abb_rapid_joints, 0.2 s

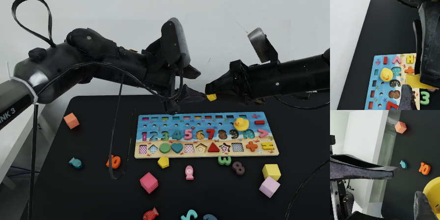R joints 12 97 -71 70 52 -29, 386 -59 302, 31 81 -49, 18 -56 -81, 27. L joints -21 102 -87 -59 52 96, 376 -16 329, 21 -82 -54, -96 -9 -25, 49. Camera 26 40 642, 68 2 -73, -3 -100 -5
T_ROB_R: MoveAbsJ [11.8,97.3,-70.8,70.2,51.8,-29.3], vmax, fine, tool0;
T_ROB_R: g_MoveTo 26.6;
T_ROB_L: MoveAbsJ [-20.8,102.5,-87.1,-58.5,52.4,96.2], vmax, fine, tool0;
T_ROB_L: g_MoveTo 48.6;

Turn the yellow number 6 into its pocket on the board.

T_ROB_R: MoveAbsJ [10.0,95.8,-70.3,68.4,53.9,-27.6], vmax, fine, tool0;
T_ROB_R: g_MoveTo 0.0;
T_ROB_L: MoveAbsJ [-15.8,97.2,-81.7,-58.2,52.9,96.5], vmax, fine, tool0;
T_ROB_L: g_MoveTo 49.2;
